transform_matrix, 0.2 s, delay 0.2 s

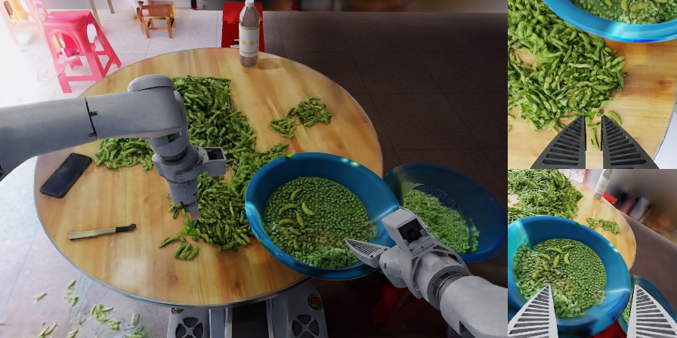R 363 -259 231, 76 2 -65, 34 -86 37, 119. L 479 136 120, 6 -5 -100, -96 -27 -4, 24. Camera 37 20 825, 63 -4 -77, -3 -100 3
right matrix: 0.557 0.344 0.756 0.363 0.504 -0.864 0.023 -0.259 0.661 0.368 -0.654 0.231; gripper: 0.119
left matrix: 0.269 -0.961 0.056 0.479 -0.961 -0.272 -0.047 0.136 0.060 -0.041 -0.997 0.120; gripper: 0.024

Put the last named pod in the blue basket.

left matrix: 0.439 -0.898 0.007 0.470 -0.898 -0.439 -0.003 0.180 0.006 -0.005 -1.000 0.083; gripper: 0.025
